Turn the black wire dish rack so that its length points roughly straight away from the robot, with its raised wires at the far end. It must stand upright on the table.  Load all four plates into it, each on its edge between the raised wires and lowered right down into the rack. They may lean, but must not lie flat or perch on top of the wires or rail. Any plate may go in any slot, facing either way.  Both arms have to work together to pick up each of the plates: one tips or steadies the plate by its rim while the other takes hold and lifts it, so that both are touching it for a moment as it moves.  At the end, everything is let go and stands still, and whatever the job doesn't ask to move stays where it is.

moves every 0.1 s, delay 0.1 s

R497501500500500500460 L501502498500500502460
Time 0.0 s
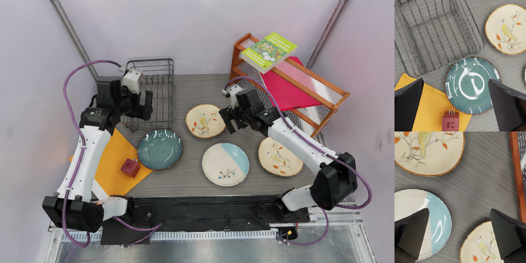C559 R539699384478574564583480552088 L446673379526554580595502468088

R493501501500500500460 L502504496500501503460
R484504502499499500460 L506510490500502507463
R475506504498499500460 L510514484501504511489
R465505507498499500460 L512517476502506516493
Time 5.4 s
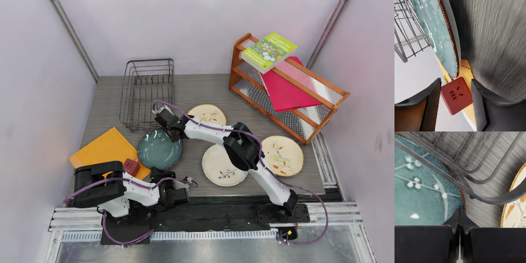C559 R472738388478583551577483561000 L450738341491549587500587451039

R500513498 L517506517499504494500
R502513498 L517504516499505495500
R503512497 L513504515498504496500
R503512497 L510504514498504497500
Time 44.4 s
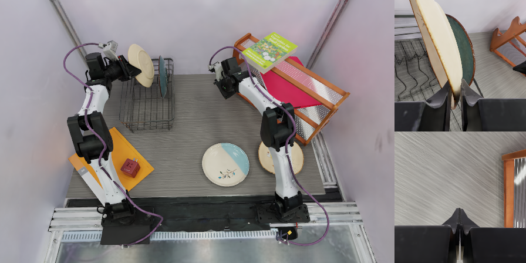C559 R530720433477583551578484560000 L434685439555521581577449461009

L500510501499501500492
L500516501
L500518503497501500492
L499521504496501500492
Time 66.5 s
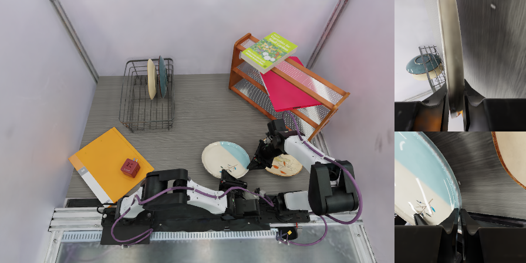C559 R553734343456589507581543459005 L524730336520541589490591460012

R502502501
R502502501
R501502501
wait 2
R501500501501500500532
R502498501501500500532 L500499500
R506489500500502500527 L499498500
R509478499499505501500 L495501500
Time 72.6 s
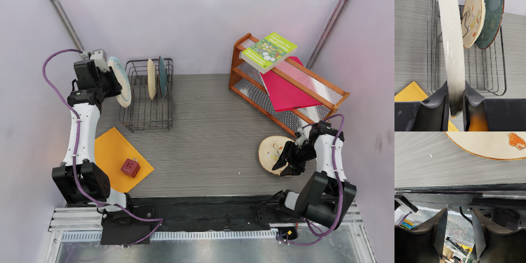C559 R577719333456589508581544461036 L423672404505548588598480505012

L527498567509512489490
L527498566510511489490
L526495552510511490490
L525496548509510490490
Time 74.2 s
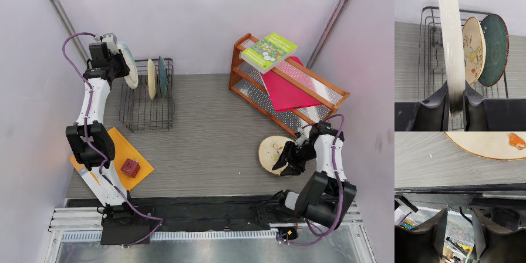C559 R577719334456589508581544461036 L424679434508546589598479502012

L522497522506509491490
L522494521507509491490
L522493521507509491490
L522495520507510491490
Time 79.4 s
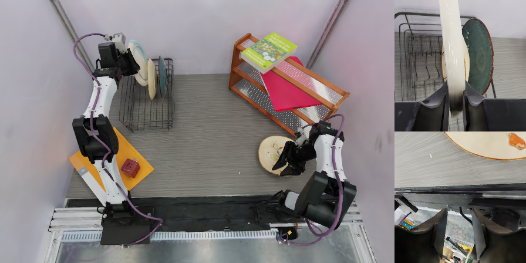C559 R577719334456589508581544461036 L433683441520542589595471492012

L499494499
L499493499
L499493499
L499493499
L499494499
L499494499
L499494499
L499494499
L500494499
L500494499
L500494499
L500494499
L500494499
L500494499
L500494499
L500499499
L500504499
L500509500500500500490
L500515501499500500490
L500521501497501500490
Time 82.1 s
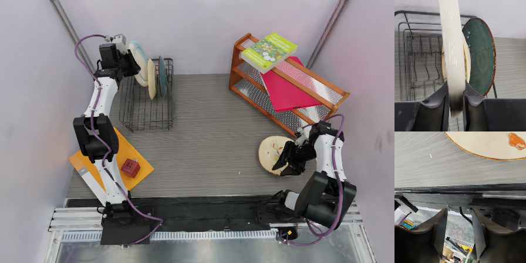C559 R577719334456589508581544461036 L433685442520541589595470493012

L500562505490502505490
L501562504490502507490
L502556503490502507490
L501552503492501508490
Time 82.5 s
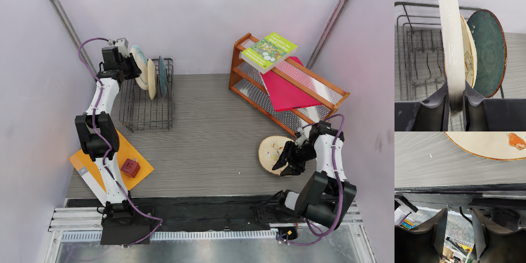C559 R577719334456589508581544461036 L432691443519545587596472493012

L503548502493501508490
L506547501493502507490
L506547501493502507490
L505547501493501507490
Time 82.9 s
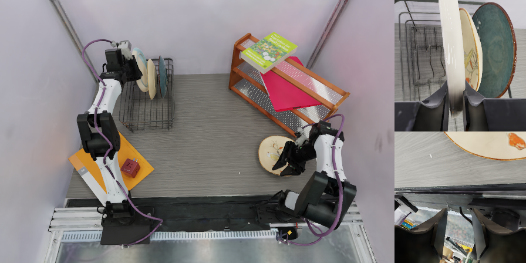C559 R577719334456589508581544461036 L433695443517547587597477493012

L504548501493501507490
L503548501493500506490
L502545500493501505490
L500543501493501504490
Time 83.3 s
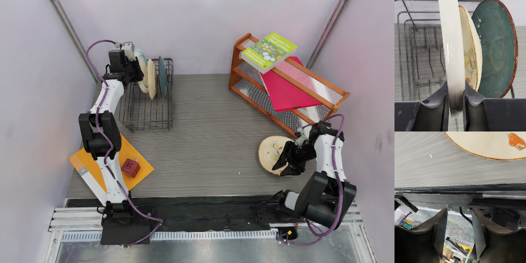C559 R577719334456589508581544461036 L434696443516548587598481493012

L500541501493501504490
L500540501493500503490
L500540500493500503490
L500537499493500502490
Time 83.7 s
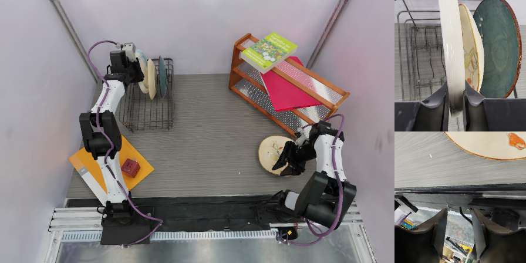C559 R577719334456589508581544461036 L434700444515548586598482493012

L501528497494501502490
L501512498497501501490
L501497499
L501495498
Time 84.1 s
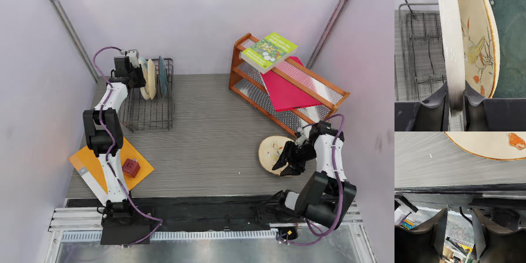C559 R577719334456589508581544461036 L434708444514553583598484493012

L500495498
L500495498
L500495498
L500495498
L500495498
L500495498
L500495498
L500495498
L500495498
L500495498
L500495498
L500495498
L500496499
L500496499
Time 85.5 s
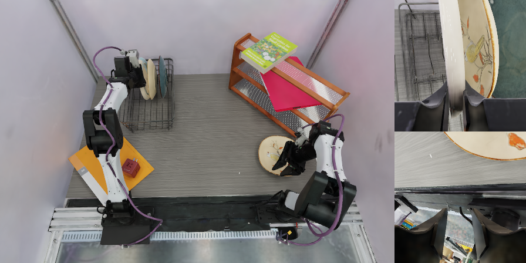C559 R577719334456589508581544461036 L434708443514554583598484493012

L500497501
L500497501
L500498501
L501498502
R502501502501499499463 L501498501501500500514
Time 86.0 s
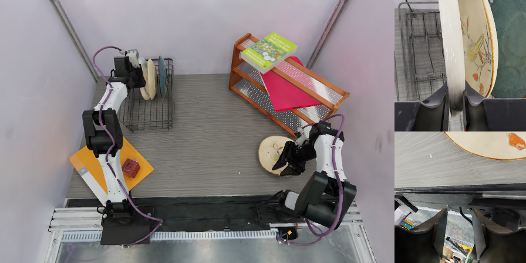C559 R577719334456589508581544461036 L434708443514554583598484493012

R504501503502498498463 L501498501501500500512
R510503506505494494477 L500496499501500500511
R515505509508491491500 L499506494
R523507513511487487500 L496519485492499500500
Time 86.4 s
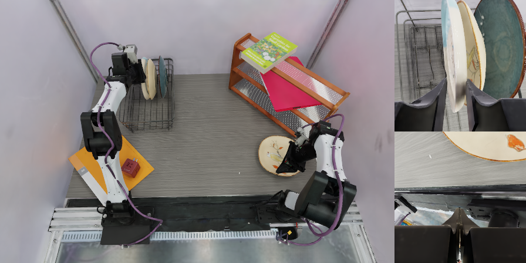C559 R578720334458590509583543464000 L435697444516545588598484491023

R528508517514484485500 L494526477489499500500
R531509520515482483500 L492526467487499500500
R533508522516481482500 L493526459486499500500
R534508523516480481500 L495528455486500502500
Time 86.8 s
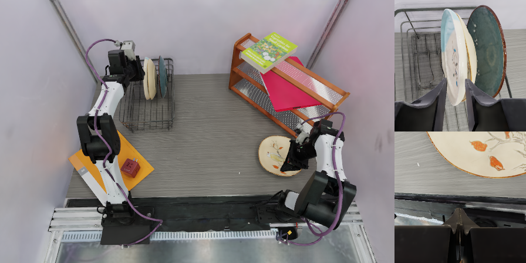C559 R583722338466593513591537479000 L435691441517541590598484489023

R534507523516480481500 L497532454486502504500
R534507523516480481500 L509541456486506507500
R533507523516480481500 L518547460487510509500
R532507522515480480500 L529552464488514512500
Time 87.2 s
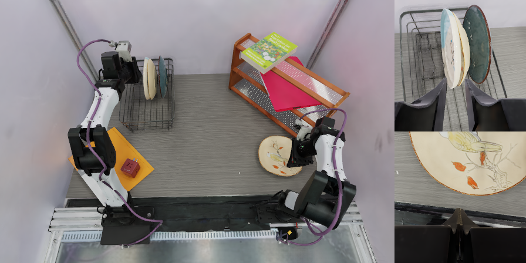C559 R592724343477595521597524499000 L435682430517538591598488486023

R531507521515480480500 L537553467491517514500
R530508519514480480500 L542551470493518516500
R530506520514480480500 L541549472495518517500
R530504521515480480500 L539547474496518517500
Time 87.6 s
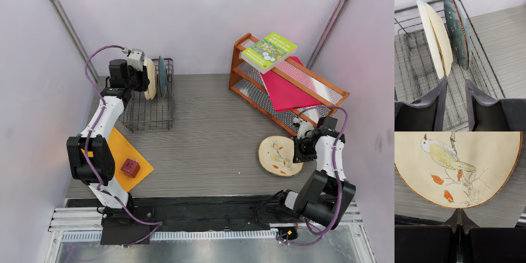C559 R600726350487594531598506521000 L448684420529537588595501468023

R529503522515480480500 L537547475496517517500
R527503521515480480500 L537550475496517517500
R525502520515480479500 L537551476496517518500
R521502518515479479500 L538553476496517518500
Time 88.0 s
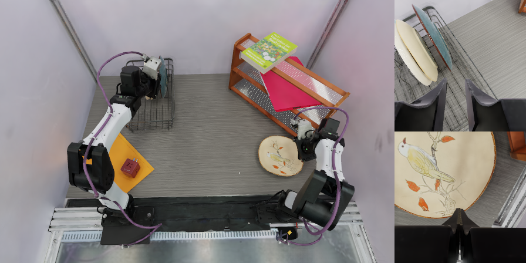C559 R607727355495591540592489537000 L460683414541533585586517452023

R519501517515479478500 L537554477497517519500
R515500515514480480500 L537556476497516519500
R512500513514482481500 L536557476497516519500
R509498511512486485500 L536557476498515519500
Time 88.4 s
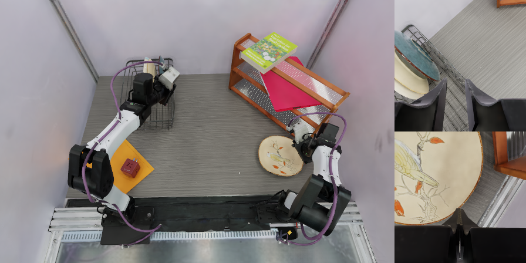C559 R610729357500588548583473549000 L472685408551532580574530440023

R506498510510489488500 L534557477499515520500
R504496510508492492500 L532558477499514520500
R502496509506494495500 L531557478499514520500
R501497506505496497500 L530558477500513520500
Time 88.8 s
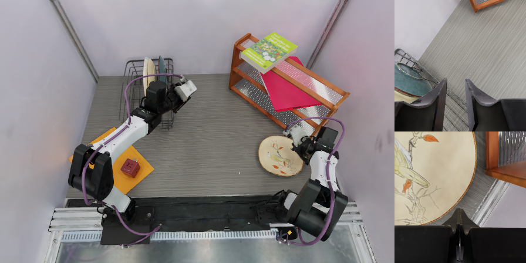C559 R612729358504585553575462555000 L486687402562531572558544432023

R500498505505497498500 L530559477500513520500
R500498505504498498500 L529563476500513521500
R499498504504498499500 L529564476500513522500
R500498503 L528566476501513522500
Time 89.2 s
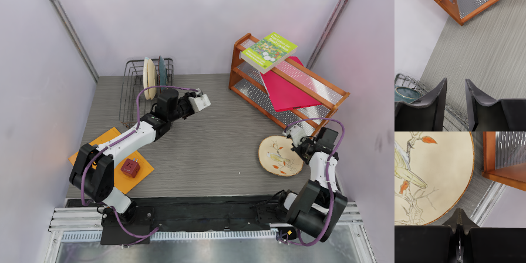C559 R612729359504583555573459555000 L498688395571529565541558430023

R499500502 L528570476500513523500
L516571484497508520500
L516574484496507521500
L506572490494503519500
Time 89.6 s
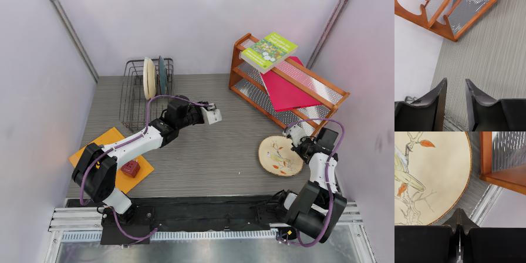C559 R612728360504582558572458555000 L509689389577528557525570433023

L514573485496506520500
L508572487493504519500
L502571491492502517500
L506574488493503519500
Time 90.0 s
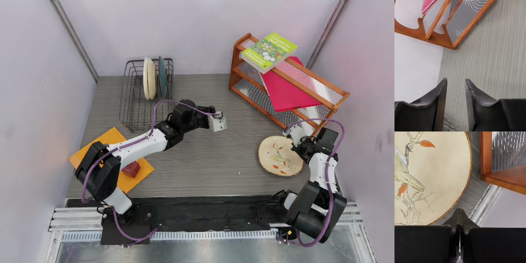C559 R612728360504582558572458555000 L514690386580528553517575436023

L503572490493502518500
L502572491491501518500
L507574486493504519500
L503572490493502518500
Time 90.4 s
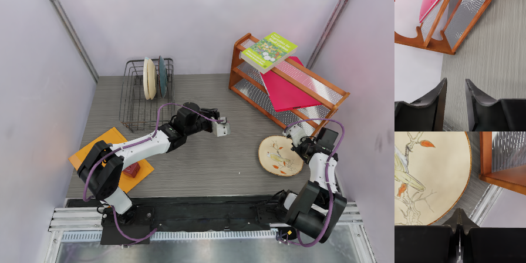C559 R612728360504582558572458555000 L518691384581528551511578438023

L501572490492501518500
L507575486494504519500
L502573489493502519500
L500573490492501518500
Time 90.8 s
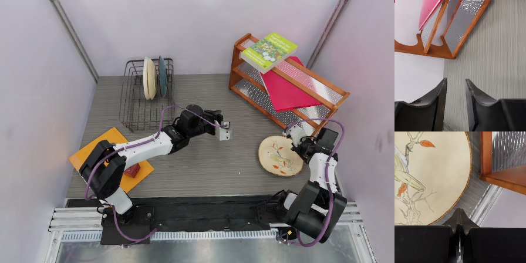C559 R612728360504582558572458555000 L521692382583529548506581441023

L494571494491499517500
L502573489494502519500
L501573490493502519500
L500573490492501518500
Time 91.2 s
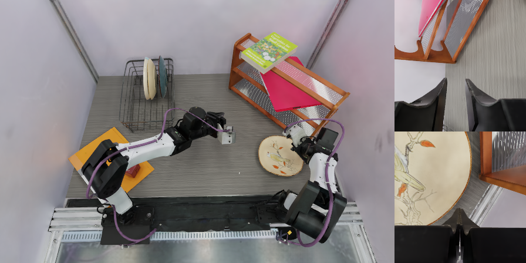C559 R612728360504582558572458555000 L524693380584529545502583444023

L506575486495504520500
L502572489494502519500
L501572490493502518500
L506574486496504520500
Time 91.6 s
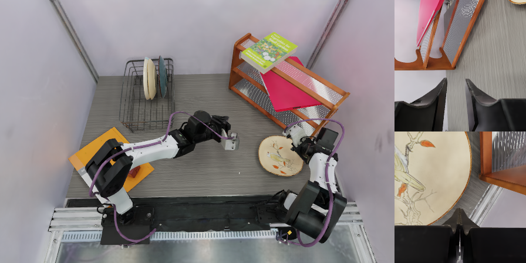C559 R612728360504582558572458555000 L528695377586531542495584447023

L512575482499507521500
L511574483498506520500
L504571488496503519500
L505568489498504519500
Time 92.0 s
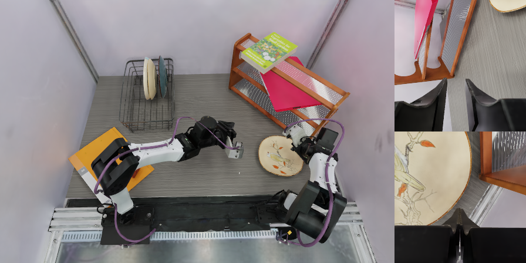C559 R612728360504582558572458555000 L534699372587534536487586451023

L513569484502507520500
L511569485500506520500
L516572481502508521500
L517570481504509521500
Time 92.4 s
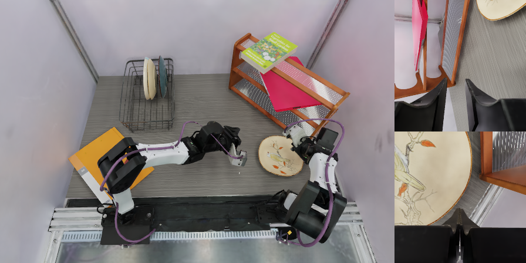C559 R612728360504582557572458555000 L539704368588537531478588458023

L522570479507511521500
L514569483504508520500
L503564490500504518500
L501563492501503518500
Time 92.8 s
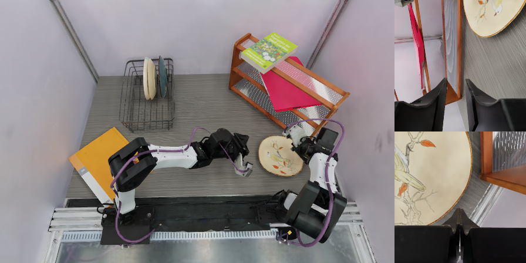C559 R612728360504582557572458555000 L548708362588540524468590470023

L506564490502505518500
L509568487503506519500
L504569488500505519500
L501568488500504519500
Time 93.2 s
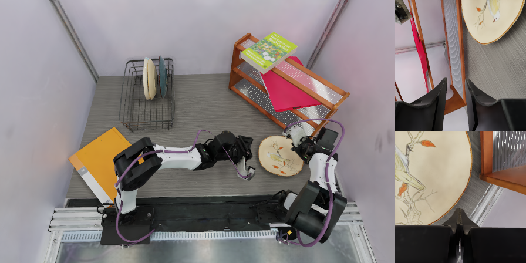C559 R612728360504582557572458555000 L552710360589540522464591478023

L499564491500503518500
L500564491499503518500
L499567490499503518500
L497568491498502518500
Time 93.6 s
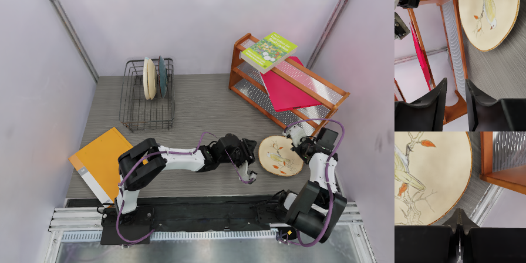C559 R612728360504582557572458555000 L555711358589541520461591484023

L495567492497501518500
L495565492497501518500
L495564492498501517500
L494565492497501518500
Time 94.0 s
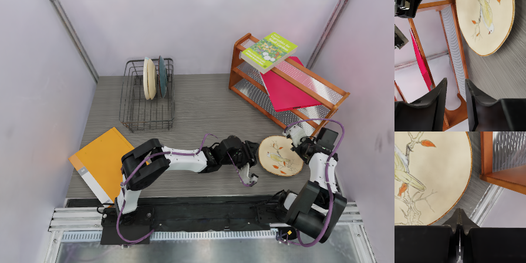C559 R612728360504582557572458555000 L557712357589542518459591488023

L492567493496500518500
L490565495496499517500
L489564496495499517500
L488564496495498517500
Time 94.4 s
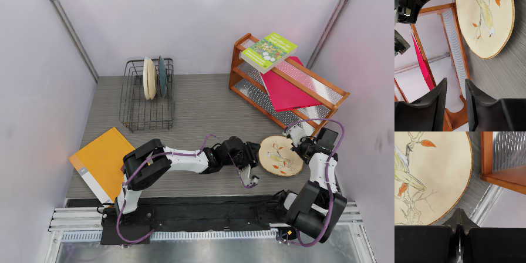C559 R612728360504582557572458555000 L558712356589543517459590490023

L488564496495498517500
L488564496495498517500
L488561496495498516500
L488551497495499514500
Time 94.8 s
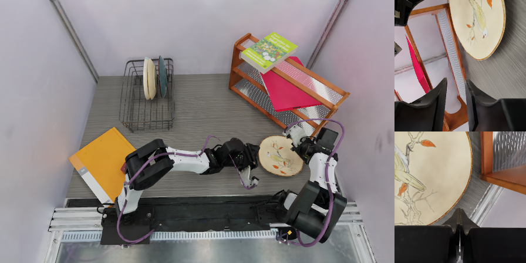C559 R612728360504582557572458555000 L558718356587546517455589489023

L490534498496499510500
L493519498498499506500
L496508499
L498504499
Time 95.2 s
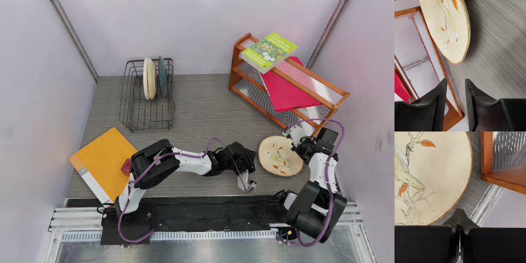C559 R612728360504582557572458555000 L556727355582555517446583486023

L498503499
L499503498
L499502499
hold
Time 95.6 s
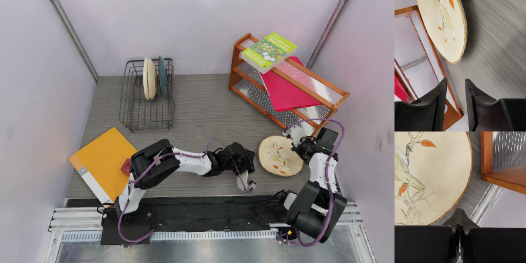C559 R612728360504582557572458555000 L555728355581556517446583486023

hold
hold
R505507501 L505503500500501499516
R509515502 L508508500500501499516
R509522503 L516516501500501499512
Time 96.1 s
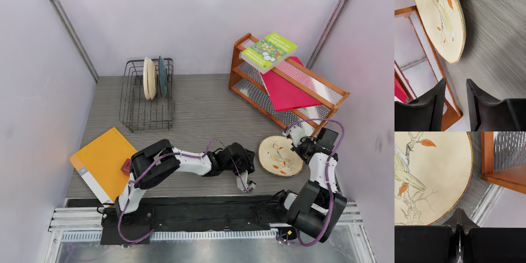C559 R612730359504583556573460555000 L555730355580557517445582485038

R506523505 L523519502
R503517509504498497500 L530513505501500496500
R503512511505498497500 L534505507502500494500
R503510509504498497500 L535495510502499493500
